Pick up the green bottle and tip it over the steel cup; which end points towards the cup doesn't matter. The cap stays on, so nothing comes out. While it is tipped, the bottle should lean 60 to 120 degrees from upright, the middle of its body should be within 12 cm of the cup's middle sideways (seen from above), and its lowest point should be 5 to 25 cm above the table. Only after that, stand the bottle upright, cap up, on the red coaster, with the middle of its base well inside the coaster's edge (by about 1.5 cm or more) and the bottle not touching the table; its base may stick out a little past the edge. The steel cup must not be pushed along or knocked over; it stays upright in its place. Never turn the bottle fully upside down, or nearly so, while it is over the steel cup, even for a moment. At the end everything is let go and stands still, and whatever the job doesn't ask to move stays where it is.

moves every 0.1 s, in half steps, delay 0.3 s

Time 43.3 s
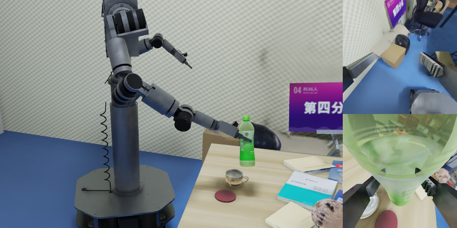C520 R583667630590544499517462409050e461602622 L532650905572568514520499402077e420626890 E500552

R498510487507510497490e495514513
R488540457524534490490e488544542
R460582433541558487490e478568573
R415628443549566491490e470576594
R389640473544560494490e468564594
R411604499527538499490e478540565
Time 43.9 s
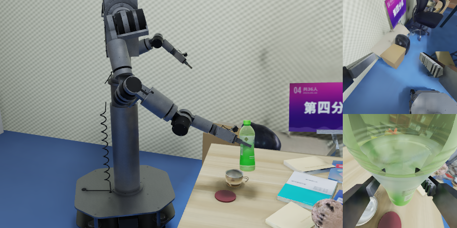C520 R581672622591540487498474404050e460607627 L532650905572568514520499402077e420626890 E500552

R464542505512514502490e491514527
R496506501
hold
hold
hold
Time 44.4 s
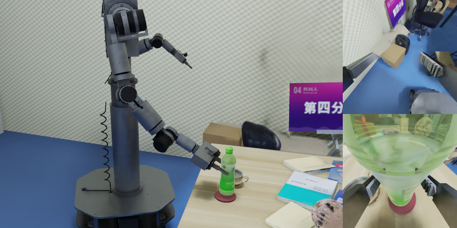C520 R563696617583544466463500407050e454619643 L532650905572568514520499402077e420626890 E500552

R500502500
R500504502
R500506502
R502504500
R502504498
R500506498
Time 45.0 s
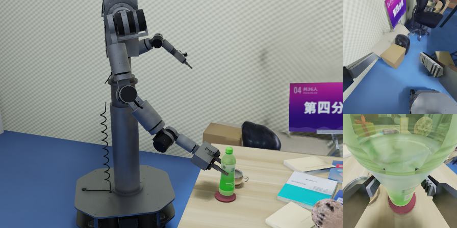C520 R563696617583544466462500407050e455619643 L532650905572568514520499402077e420626890 E500552

R500504500
R500504500
R500504500
R502504500
R502504500
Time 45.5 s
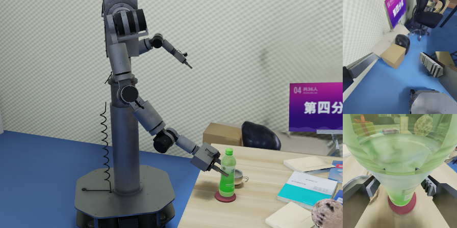C520 R563697617583544466462500407050e456619644 L532650905572568514520499402077e420626890 E500552

R500504500
R500506500
R502506500
R500504500
R500500500
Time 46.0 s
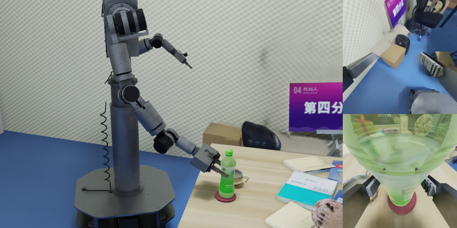C520 R562699616583544466462500407050e457619644 L532650905572568514520499402077e420626890 E500552

hold
hold
hold
hold
R500502500500500500530
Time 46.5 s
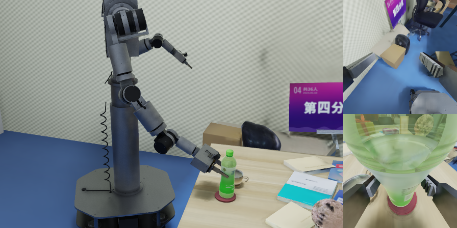C520 R563699617583544466462500407050e458619644 L532650905572568514520499402077e420626890 E500552

R500502500500500500530
R500500500500500500513
hold
hold
hold
R489490504
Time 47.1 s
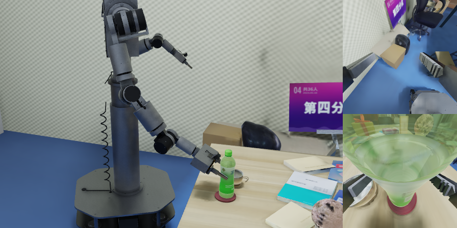C520 R563699616583544466462500407079e457619644 L532650905572568514520499402077e420626890 E500552

R478480510
R459466515
R446454518
R437452519
R435448522
R449454521
R459470514
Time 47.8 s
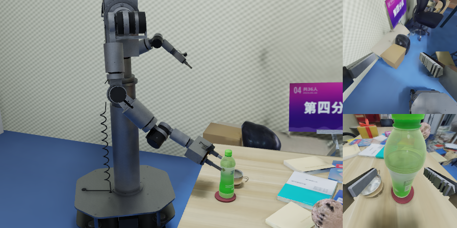C520 R555689621584543467464499407079e442619645 L531650905572568514521499402077e419626890 E500552

R478486508
R493498503
hold
hold
hold
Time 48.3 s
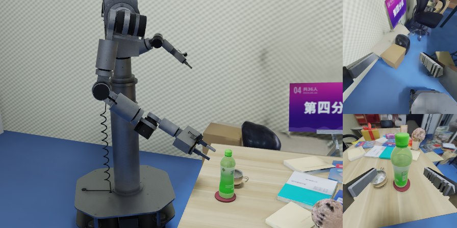C520 R544681625583544466463500407079e426617649 L531650905572568514520499402077e419626890 E500552

hold
hold
hold
hold
hold
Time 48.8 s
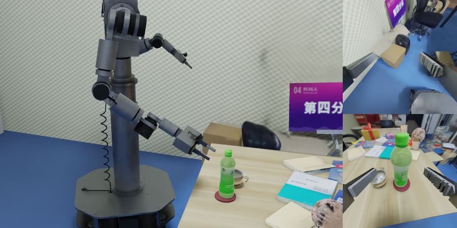C520 R544681625583544466463499407079e426617649 L531650905572568514520499402077e420626890 E500552

hold
hold
hold
hold
hold
